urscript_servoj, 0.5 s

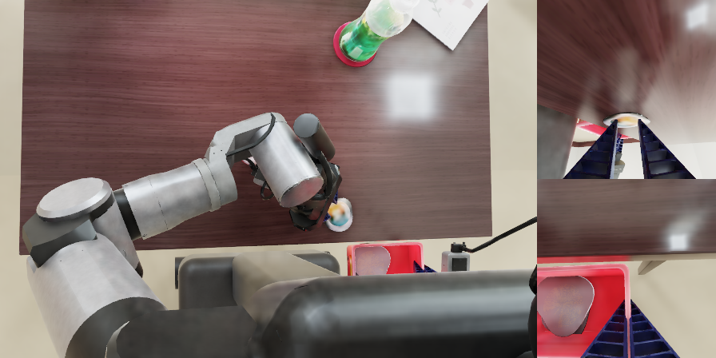R joints 61 -22 18 -114 6 13 -73, 19 -259 -31, 52 1 -85, 1 -100 0, 5. L joints -29 28 -62 -101 57 63 -34, 137 -63 14, -24 -47 -85, 89 -45 0, 28. Camera 143 212 865, 6 -18 -98, -2 -98 18
servoj([1.0666, -0.3841, 0.3079, -1.9964, 0.1122, 0.2224, -1.2798]) # right
rq_move(244) # right
servoj([-0.5053, 0.4880, -1.0874, -1.7629, 0.9912, 1.0928, -0.5947]) # left
rq_move(187) # left

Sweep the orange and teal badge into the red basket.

rq_move(255) # right
servoj([-0.5499, 0.4051, -1.1226, -1.6942, 0.9962, 1.1144, -0.5608]) # left
rq_move(188) # left
